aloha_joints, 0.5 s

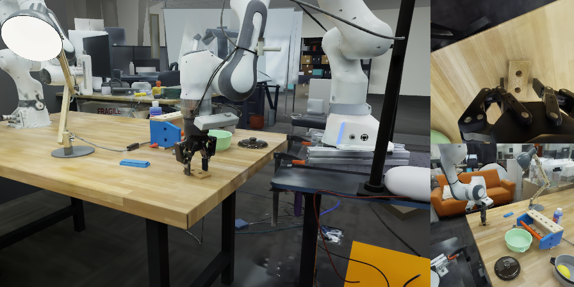R joints 37 31 2 -131 -3 163 67, 404 327 13, 0 0 -100, 45 89 0, 62. Camera 17 1148 328, 36 -90 -25, -93 -37 0
[0.648, 0.543, 0.027, -2.284, -0.051, 2.837, 1.161, 0.71]

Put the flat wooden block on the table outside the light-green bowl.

[0.643, 0.291, 0.037, -2.337, -0.038, 2.635, 1.153, 1.00]
